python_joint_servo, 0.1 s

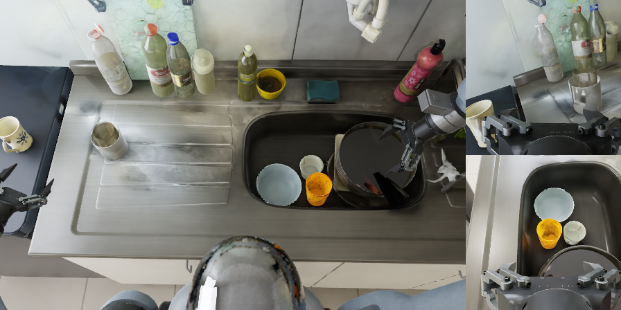R joints -95 -31 56 82 51 -2 -81, 443 -355 316, -6 40 -92, 100 0 -6, 102. L joints 99 -50 -97 -102 -30 19 58, 380 573 304, 92 -19 -33, -28 -93 -25, 103. Camera -1 3 1209, 44 4 -90, 4 -100 -3
right.servo_j([-1.662, -0.533, 0.981, 1.431, 0.898, -0.038, -1.421])
right.gripper.move(0.102)
left.servo_j([1.724, -0.868, -1.688, -1.787, -0.530, 0.324, 1.004])
left.gripper.move(0.103)

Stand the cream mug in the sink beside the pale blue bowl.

right.gripper.move(0.103)
left.servo_j([1.700, -0.773, -1.665, -1.689, -0.522, 0.344, 0.992])
